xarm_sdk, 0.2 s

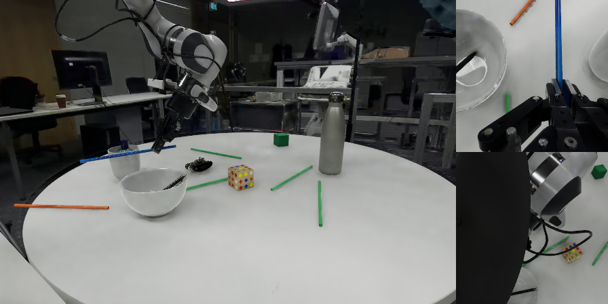R 522 78 116, -53 23 -82, 37 93 2, 8. Camera 54 -564 326, 74 61 -28, 63 -78 -2
arm.set_servo_cartesian([521.9, 78.3, 115.6, 178.6, -35.0, 159.2])
arm.set_gripper_position(78)

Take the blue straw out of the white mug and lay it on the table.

arm.set_servo_cartesian([538.6, 71.2, 46.4, 179.7, -34.3, 158.5])
